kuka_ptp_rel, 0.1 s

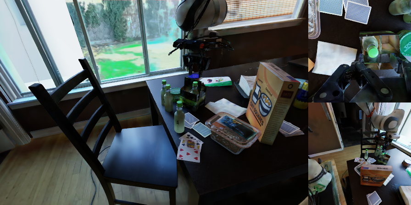R joints 0 31 -8 -98 4 128 64, 659 -87 210, -3 0 -100, 96 29 -3, 54. Camera 95 396 514, 78 -33 -53, -44 -89 -8

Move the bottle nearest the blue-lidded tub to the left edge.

GRIP(54.3)
